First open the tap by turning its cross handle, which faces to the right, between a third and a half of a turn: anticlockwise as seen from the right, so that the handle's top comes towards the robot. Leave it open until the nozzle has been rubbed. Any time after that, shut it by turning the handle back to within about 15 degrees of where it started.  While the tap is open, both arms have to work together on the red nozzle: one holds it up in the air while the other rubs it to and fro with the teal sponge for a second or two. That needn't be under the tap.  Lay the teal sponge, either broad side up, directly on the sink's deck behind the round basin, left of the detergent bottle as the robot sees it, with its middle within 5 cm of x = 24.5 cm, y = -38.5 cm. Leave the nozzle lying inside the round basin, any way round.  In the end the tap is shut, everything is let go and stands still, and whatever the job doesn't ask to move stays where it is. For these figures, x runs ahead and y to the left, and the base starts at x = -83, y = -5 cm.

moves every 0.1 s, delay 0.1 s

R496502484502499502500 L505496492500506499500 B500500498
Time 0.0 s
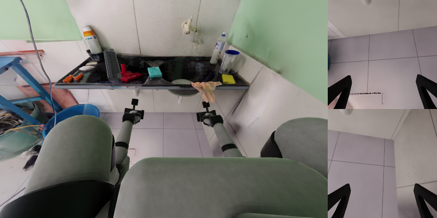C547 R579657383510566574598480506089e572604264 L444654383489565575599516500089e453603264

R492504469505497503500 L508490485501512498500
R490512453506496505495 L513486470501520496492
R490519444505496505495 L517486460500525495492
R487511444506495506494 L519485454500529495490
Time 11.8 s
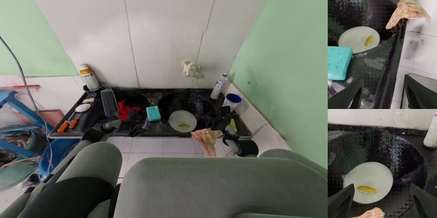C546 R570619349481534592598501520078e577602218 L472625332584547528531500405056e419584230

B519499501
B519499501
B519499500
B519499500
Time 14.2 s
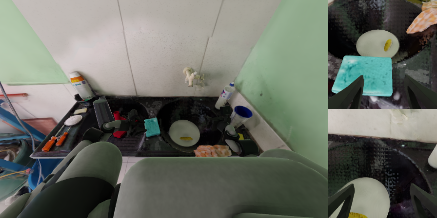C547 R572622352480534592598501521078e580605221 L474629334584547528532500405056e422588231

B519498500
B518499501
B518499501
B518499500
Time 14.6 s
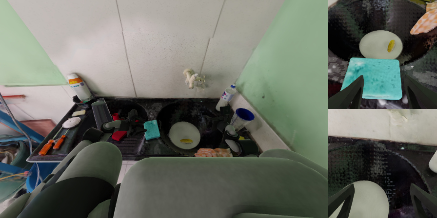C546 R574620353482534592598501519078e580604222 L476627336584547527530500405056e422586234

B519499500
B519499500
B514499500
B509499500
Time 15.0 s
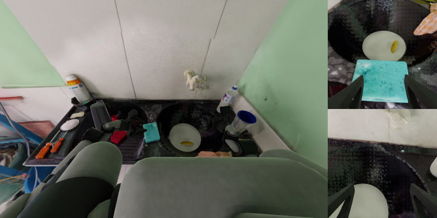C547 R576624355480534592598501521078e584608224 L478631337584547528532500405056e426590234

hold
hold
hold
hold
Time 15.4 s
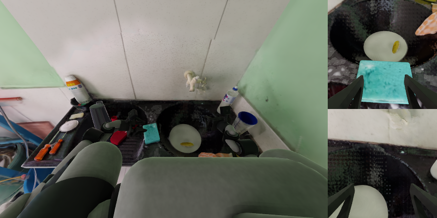C547 R574621352482534592598501519078e580604221 L476627336584547527531500405056e422586233

R498494503502498505500
R496489506505496510500
R494481512509493518500
R493479515511491524500
R492474518512490527500e496504517
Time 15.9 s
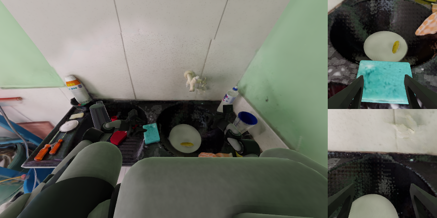C547 R571616355469522593595517528078e578605223 L476627336584547527531500405056e422586233

R492472519513490527500e497504521
R493473519507492528500
R493476517500494529500
R492478517494495530500
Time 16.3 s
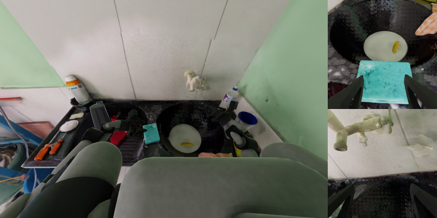C547 R568606362455496589578548541078e575607231 L476627336584547527531500405056e422586233

R494480517490497530500
R497481517488498529500
R497481517488498529500
R497482518488497529500
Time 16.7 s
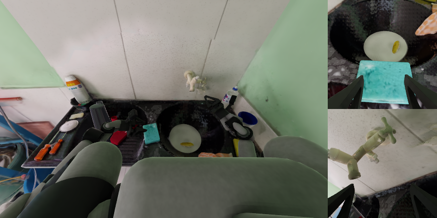C547 R565599368453489588547581535078e569610243 L476627336584547527531500405056e422586233

R496482519488497529500
R497485521489498527500
R498488522489498524500
R500494519491498518500
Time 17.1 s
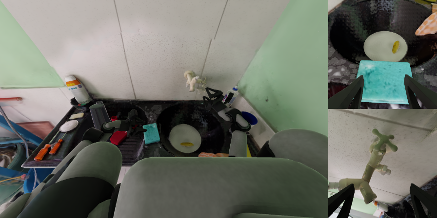C547 R563594376455486588510597520078e562609256 L476627336584547527531500405056e422586233

R501496516494498513500
R501499509497499507500
R501500503
hold
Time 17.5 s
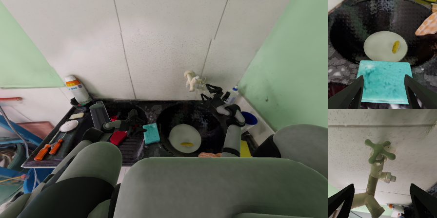C547 R563593381455486588494599513078e559608263 L476627336584547527531500405056e422586233

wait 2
R506502511
R511504522
R508498525
R504492523
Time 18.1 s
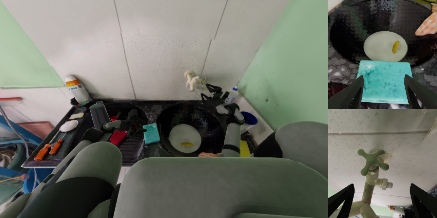C547 R565595386455486588493599512078e561606267 L476627336584547527531500405056e422586233

R501495516
R501499511
R498506507
R498511504
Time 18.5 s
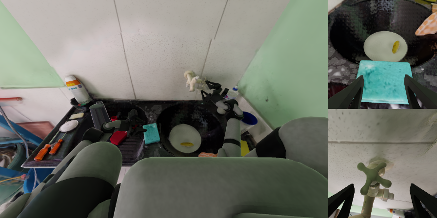C547 R566594392455485588493599513078e564603272 L476627336584547527531500405056e422586233

R498512502
R498513501
R499511500
R498513500
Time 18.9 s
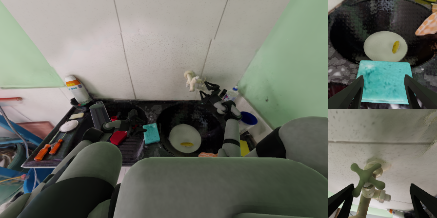C547 R565596393455483588492599516078e564603272 L476627336584547527531500405056e422586233

R498516500
R498518500
R499515499
R500512501
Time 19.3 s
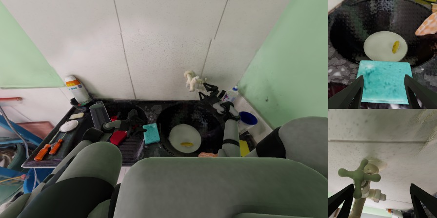C547 R564599393455484588493599515078e565603272 L476627336584547527531500405056e422586233

R500511503
R499513504
R499513503
R500510502
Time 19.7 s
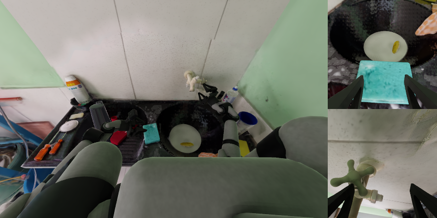C547 R563601394455483587492599515078e565603272 L476627336584547527531500405056e422586233

R501507501
R502505500
R502505500
R502505500
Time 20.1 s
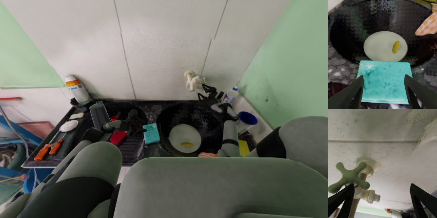C547 R563602394455484588492599515078e565603272 L476627336584547527531500405056e422586233

R502504501
R501503500
hold
hold
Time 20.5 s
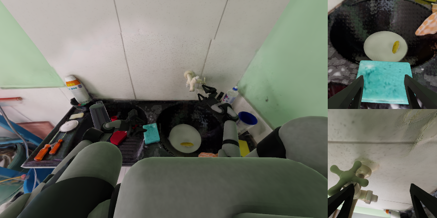C547 R564603394455485588493599514078e565603272 L476627336584547527531500405056e422586233

hold
R500498493
R501497485
R502490480
R504481479501499502500
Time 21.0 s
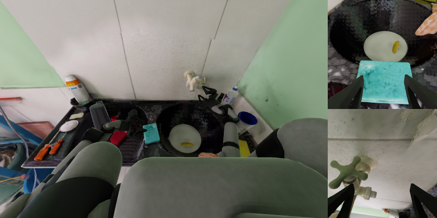C547 R564603391455487588495599512078e565604270 L476627336584547527531500405056e422586233

R503472488502499502500
R503470496
R501477508
R500484516
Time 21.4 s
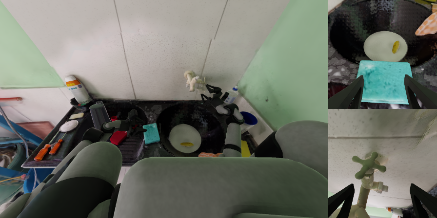C547 R566596387456486589493599512078e563606267 L476627336584547527531500405056e422586233

R498492516
R497498511
R496503507
R497504504
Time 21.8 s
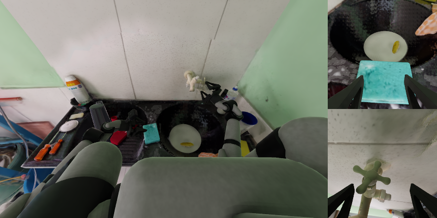C547 R566596392455486588493599512078e564604272 L476627336584547527531500405056e422586233

R497504502
R497506501
R497508500
R497508500
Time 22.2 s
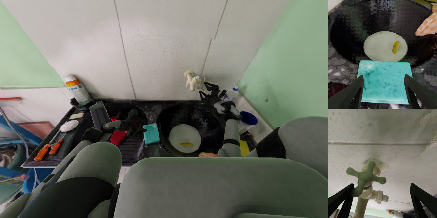C547 R565597393455484588493599514078e565603272 L476627336584547527531500405056e422586233

R498508500
R497508500
R498506499
R498505499
